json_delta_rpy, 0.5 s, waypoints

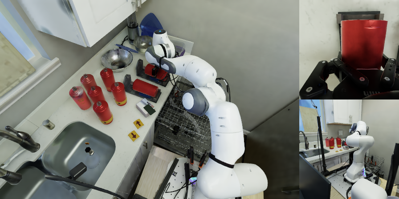R 554 -548 52, -1 1 -100, 5 100 1, 81. Camera 249 197 878, 25 -50 -83, -89 -45 0

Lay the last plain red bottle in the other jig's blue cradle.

{"arm": {"position": {"x": -1.9, "y": 0.8, "z": 2.0}, "rotation": {"roll": 0.0, "pitch": -0.1, "yaw": -0.4}, "grip": 0.69}}
